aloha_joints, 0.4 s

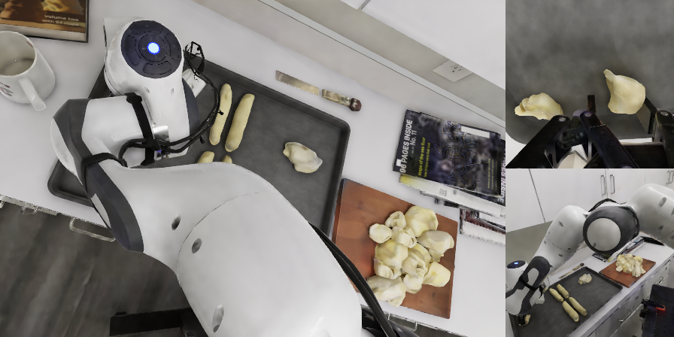R joints 15 56 2 -82 3 155 -43, 757 232 34, 27 13 -95, -80 58 -15, 45. Camera 449 200 724, 19 -32 -93, -7 -95 32
[0.255, 0.975, 0.042, -1.427, 0.048, 2.700, -0.752, 0.52]

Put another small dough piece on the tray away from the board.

[0.219, 0.773, 0.050, -1.647, 0.047, 2.710, -0.784, 0.51]
